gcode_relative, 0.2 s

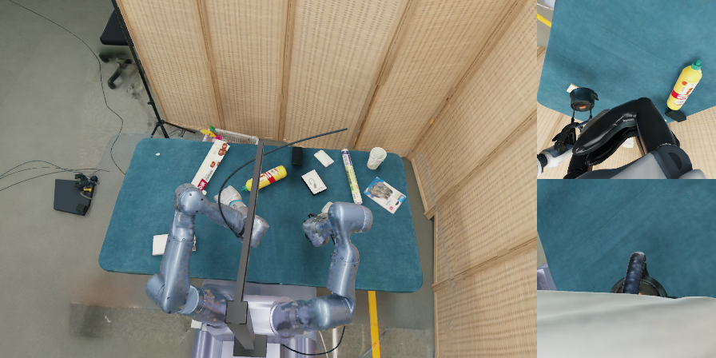R 381 -222 200, 2 57 -82, 86 -43 -28, 0, tips -15 104 93, -38 112 126, -35 80 77, -48 80 63, -63 76 56. L 375 93 294, 22 -49 -85, 79 59 -14, 32, tips 13 98 108, 33 126 131, 34 76 83, 44 79 65, 61 78 58. Camera -150 -47 1398, 51 3 -86, 10 -100 2

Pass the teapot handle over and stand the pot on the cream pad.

T1 G91 G1 X-6.2 Y-26.8 Z-4.4 A0.1 B1.6 C-7.5 S0.0
T2 G91 G1 X0.0 Y0.0 Z0.0 A0.0 B0.0 C0.0 S38.0
